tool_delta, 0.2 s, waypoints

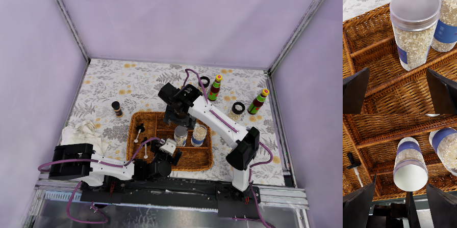R 46 796 391, 4 96 27, 97 3 -26, 74. L 8 886 331, 42 23 88, 89 9 -44, 81. Camera 990, 2 87 49, 100 -2 0

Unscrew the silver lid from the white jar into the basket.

R488510502491485523501 L519517526507515490504
